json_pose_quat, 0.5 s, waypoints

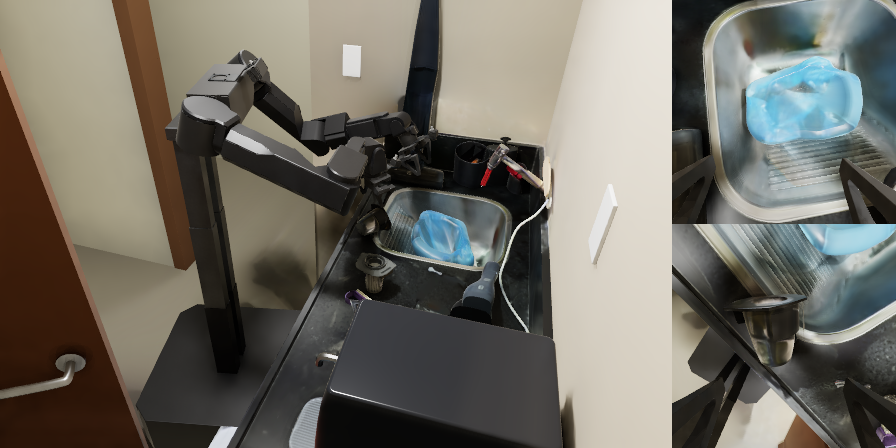R 541 24 146, 7 7 -100, 62 -78 -1, 94. L 706 223 158, 52 -24 -82, -41 -91 1, 99. Base. Camera 538 -1321 959, -7 82 -56, 100 9 0
{"right": {"position": [0.541, 0.024, 0.146], "rotation": [0.020, -0.943, -0.330, -0.043], "gripper": 0.094}, "left": {"position": [0.706, 0.223, 0.158], "rotation": [0.066, 0.933, -0.199, 0.291], "gripper": 0.099}, "base": [0.000, 0.000, 0.000]}

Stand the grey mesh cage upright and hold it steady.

{"right": {"position": [0.538, 0.038, 0.112], "rotation": [0.009, -0.935, -0.355, -0.014]}}
